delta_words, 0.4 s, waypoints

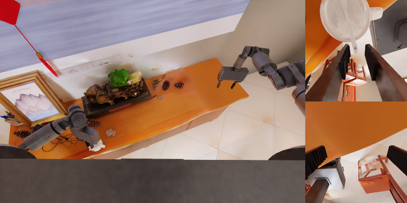R 537 868 638, -1 99 -13, 100 0 -7, 96. L -383 914 219, -2 93 -35, 92 -12 -36, 23. Base. Camera 1036, 0 86 51, 100 0 0

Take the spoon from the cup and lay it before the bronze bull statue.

R right 0 tipaway 0 L left 6 up 8 near 2 tipnear 4 ccw 12 tipleft 8 open 1 B500500499
